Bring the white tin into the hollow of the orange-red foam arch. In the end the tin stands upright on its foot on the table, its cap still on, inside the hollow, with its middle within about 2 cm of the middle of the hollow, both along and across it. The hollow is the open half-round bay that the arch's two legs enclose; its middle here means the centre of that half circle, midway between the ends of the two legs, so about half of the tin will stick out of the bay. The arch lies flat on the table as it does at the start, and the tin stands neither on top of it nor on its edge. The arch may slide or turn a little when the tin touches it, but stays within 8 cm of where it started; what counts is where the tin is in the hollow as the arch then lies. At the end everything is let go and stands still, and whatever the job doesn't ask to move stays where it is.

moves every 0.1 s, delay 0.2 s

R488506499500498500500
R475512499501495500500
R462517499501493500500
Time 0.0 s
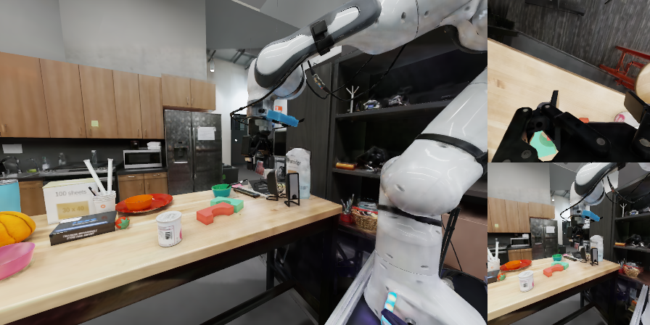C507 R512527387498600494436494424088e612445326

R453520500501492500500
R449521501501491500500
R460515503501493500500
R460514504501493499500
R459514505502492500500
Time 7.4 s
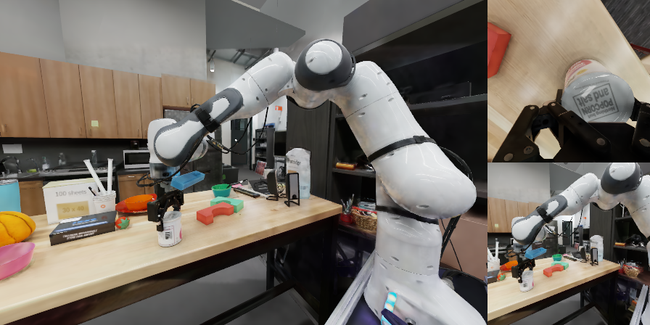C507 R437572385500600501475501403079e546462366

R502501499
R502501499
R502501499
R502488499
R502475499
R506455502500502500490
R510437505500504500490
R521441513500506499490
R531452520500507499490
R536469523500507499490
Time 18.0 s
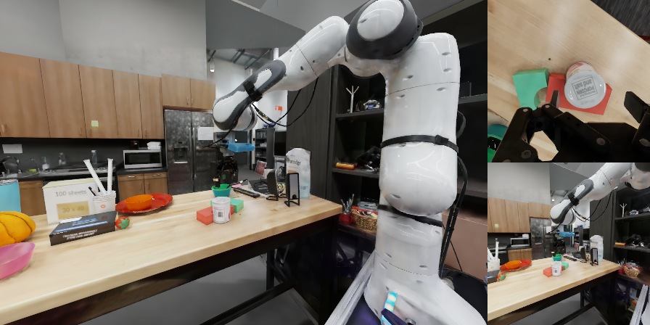C507 R481548419500600500446500416088e576445358

hold
hold
hold
hold
hold
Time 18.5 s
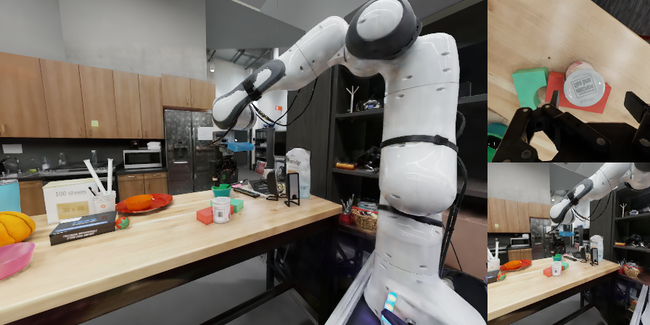C507 R480548419500600500446500416088e576445358

hold
hold
hold
hold
hold
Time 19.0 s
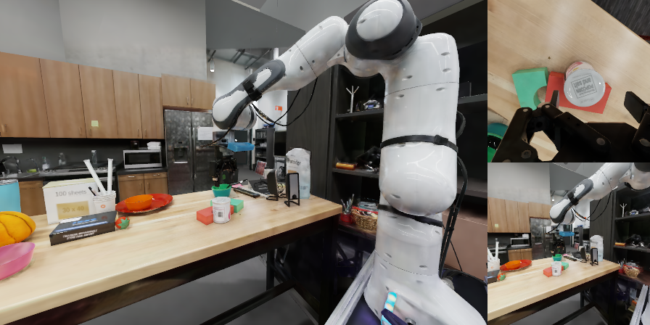C507 R480548419500600500446500416088e576445358

hold
hold
hold
hold
hold
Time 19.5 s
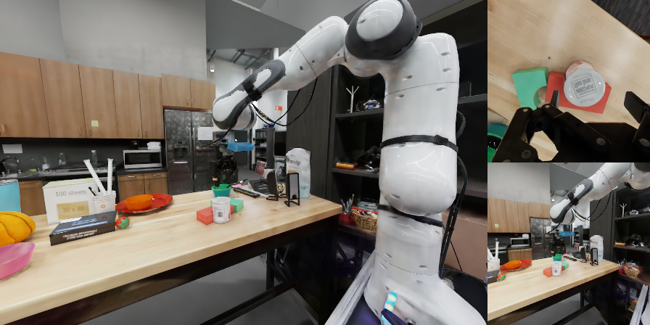C507 R480548419500600500446500416088e576445358

done
